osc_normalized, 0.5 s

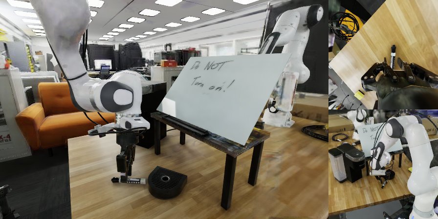R 482 -74 31, -21 -12 -97, 79 56 -24, 45. Camera 195 -475 405, 75 60 -28, 63 -78 0

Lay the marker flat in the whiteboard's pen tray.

[0.000, 0.000, 0.001, 0.004, 0.003, 0.004, 0.93]
